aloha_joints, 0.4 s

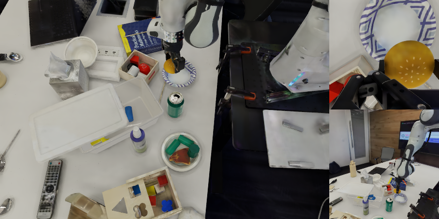R joints -13 31 3 -144 -10 173 -35, 423 -53 116, -3 1 -100, -55 84 3, 72. Camera 410 547 894, 3 -45 -89, -100 -8 0
[-0.233, 0.535, 0.060, -2.518, -0.166, 3.018, -0.611, 0.82]

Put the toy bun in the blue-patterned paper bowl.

[-0.345, 0.708, 0.061, -2.487, -0.201, 3.151, -0.704, 0.37]
